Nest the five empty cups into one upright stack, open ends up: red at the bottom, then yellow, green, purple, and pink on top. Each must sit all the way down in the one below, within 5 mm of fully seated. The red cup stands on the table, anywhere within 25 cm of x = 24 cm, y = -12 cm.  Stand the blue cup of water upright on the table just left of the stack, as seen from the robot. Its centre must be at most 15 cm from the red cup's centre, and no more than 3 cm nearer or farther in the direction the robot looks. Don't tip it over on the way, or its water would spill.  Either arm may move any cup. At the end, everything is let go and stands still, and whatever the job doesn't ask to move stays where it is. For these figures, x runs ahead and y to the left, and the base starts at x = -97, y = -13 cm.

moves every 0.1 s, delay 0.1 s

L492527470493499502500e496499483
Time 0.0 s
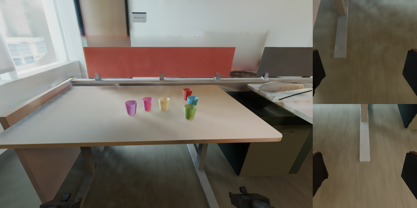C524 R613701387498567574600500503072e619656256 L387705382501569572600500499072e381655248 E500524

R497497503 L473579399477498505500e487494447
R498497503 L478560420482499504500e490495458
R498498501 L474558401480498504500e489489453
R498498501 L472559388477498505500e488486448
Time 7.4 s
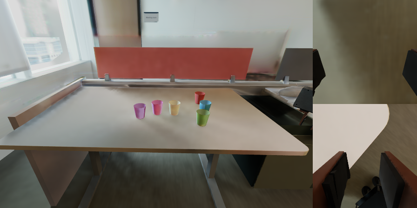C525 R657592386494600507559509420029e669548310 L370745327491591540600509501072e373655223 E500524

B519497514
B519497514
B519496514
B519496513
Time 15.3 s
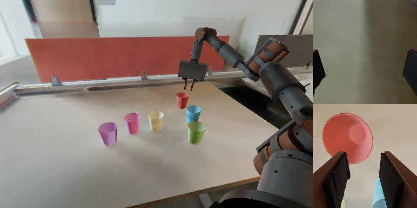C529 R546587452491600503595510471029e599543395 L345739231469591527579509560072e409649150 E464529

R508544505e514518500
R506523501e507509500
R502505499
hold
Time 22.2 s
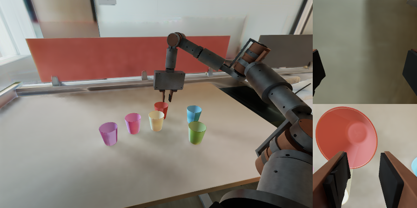C529 R510589416492600498598508520028e585543398 L345739231469591527579509560072e409649150 E464529

R494498452e506498499
R498499468e504499499
R500500488e502500500
hold
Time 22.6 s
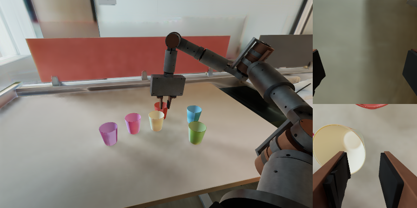C529 R509588402492600498598508520028e587542397 L345739231469591527579509560072e409649150 E464529

hold
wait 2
R499510500e502505501
R497529499e504513502
R498533498e504515502
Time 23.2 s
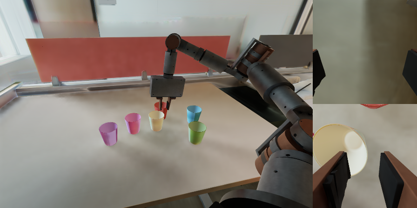C529 R508591402491600498597509520028e587543398 L345739231469591527579509560072e409649150 E464529

R500517499e502508501
R501504500
hold
hold
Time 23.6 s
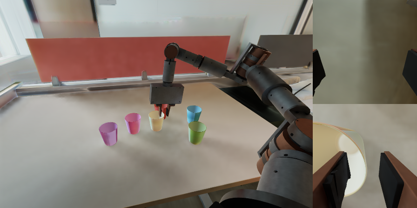C529 R508598402492600498598508520028e588547398 L345739231469591527579509560072e409649150 E464529

hold
R500500500500499500472
R500500500500499500472
R499500500500500500494
R500500500500500500495
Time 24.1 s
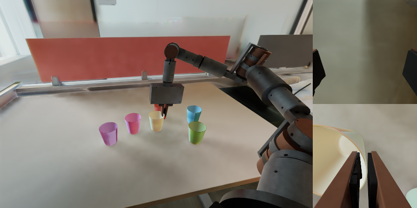C529 R508598402492600498598508520006e588546398 L345739231469591527579509560072e409649150 E464529

R500500500500500500495
hold
R500494500
R500489500
R499493500
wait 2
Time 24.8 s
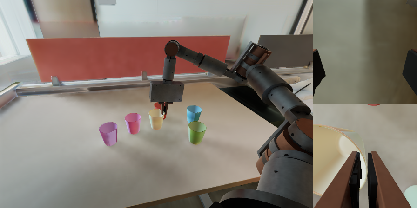C529 R508596402492600498598509520006e587545398 L345739231469591527579509560072e409649150 E464529

hold
R500485504500501500495e497493499
R501451512500503500495e489477496
R503426513500504501495e485465493
R502438506500503501495e488470493
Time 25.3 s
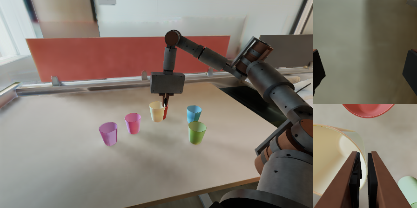C529 R509582406492600498598508517006e585540397 L345739231469591527579509560072e409649150 E464529

R500472502e494486496
R499494500
hold
hold
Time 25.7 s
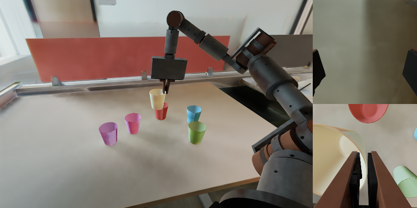C529 R509570406491600498598509515006e582534395 L345739231469591527579509560072e409649150 E464529

hold
R502501511500504500495e502501500
R508505536500512501495e503503501
R515508551500516501495e504504501
R515508540499513500495e502503501
R507503516499506500495e500501500
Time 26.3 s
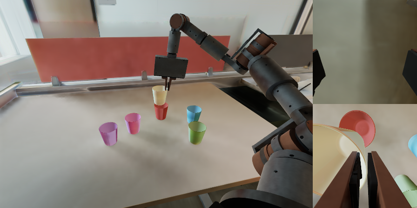C529 R514573423490600499599510496006e583535396 L345739231469591527579509560072e409649150 E464529

R501501502
hold
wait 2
R500505501500500499506
R500511502
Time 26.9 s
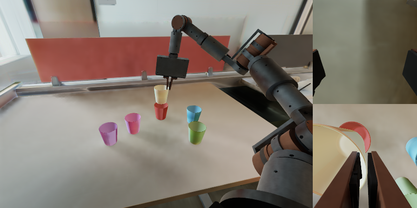C529 R514573424490600499599510495006e583535396 L345739231469591527579509560072e409649150 E464529

R500513501
R500513500
R501514500
R501514500
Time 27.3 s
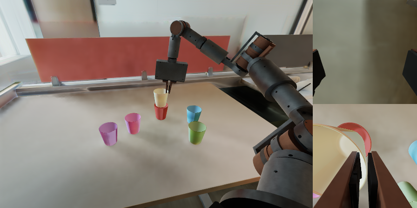C529 R514579424491600499599509496006e584538396 L345739231469591527579509560072e409649150 E464529

R500513500
R500512500
R501510500
R501509500
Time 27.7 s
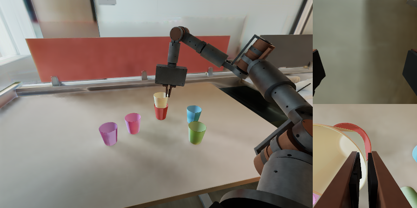C529 R514584424491600499600509495006e586540397 L345739231469591527579509560072e409649150 E464529

R500508500
R500508500
R500507500
R500506500
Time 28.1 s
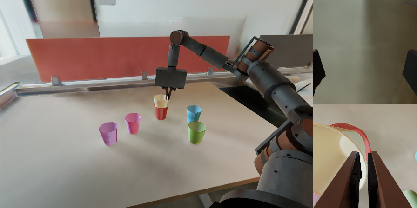C529 R514588425491600499600509495006e587541397 L345739231469591527579509560072e409649150 E464529

R500505500
R500505500
R500505500
R500504500
